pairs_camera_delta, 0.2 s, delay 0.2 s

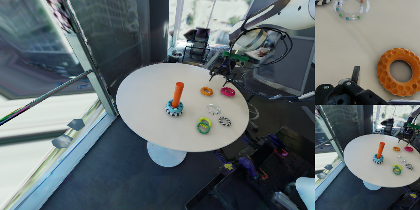R 399 -142 694, -47 86 19, -76 -51 40, 87. Camera 469, 2 -69 -72

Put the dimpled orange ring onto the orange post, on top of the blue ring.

position x=-7 y=-6 z=+20 rotation rx=-3.3 ry=+3.3 rz=+3.8
